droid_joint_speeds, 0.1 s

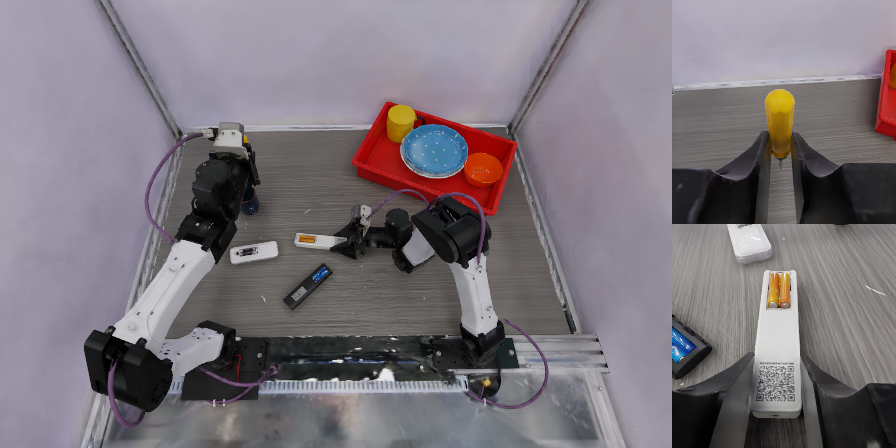R joints 31 128 42 76 -51 -4, 303 32 22, 12 99 -10, 99 -13 -6, 35. L joints -18 63 54 5 -14 0, 381 224 319, 100 -7 -7, -7 -100 -1, 15. Camera -166 16 953, 49 1 -87, -1 -100 -2

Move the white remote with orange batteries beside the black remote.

[0.00, 0.06, 0.03, 0.03, 0.01, -0.07, 0.76, 0.00, 0.00, 0.00, 0.00, 0.00, 0.00, 1.00]
